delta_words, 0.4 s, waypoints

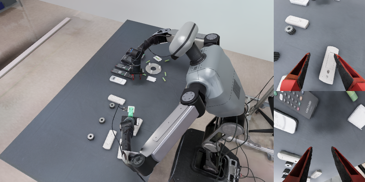R 2 1084 1036, 1 100 -9, 100 0 9, 44. L -33 1088 677, 7 74 67, 99 1 -12, 65. Camera 1167, 0 76 64, 100 0 0

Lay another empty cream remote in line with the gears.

R right 0 tipaway 0 open 1 L right 9 down 15 near 64 tipaway 8 cw 18 tipright 3 open 1
